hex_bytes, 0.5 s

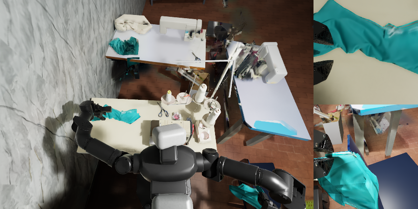R 675 1236 -25, 23 80 56, -29 61 -74, 9. L -490 1335 590, 8 99 12, 2 12 -99, 29. Camera 1408, -1 88 47, 100 1 0

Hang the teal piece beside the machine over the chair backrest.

7688D3B026D09805F2FFF800800800800800800ABF
